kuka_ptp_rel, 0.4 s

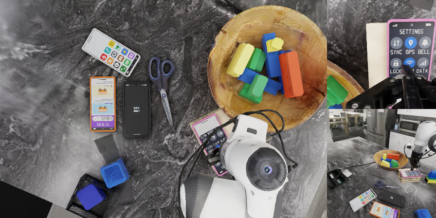R joints 15 -16 -14 -143 -5 127 -37, 433 12 104, -2 0 -100, -65 76 1, 0. Camera 499 204 972, -1 -1 -100, 25 -97 0

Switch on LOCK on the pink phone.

PTP_REL {A1 -0.29, A2 0.11, A3 -0.12, A4 -0.31, A5 -0.38, A6 0.58, A7 -0.08}
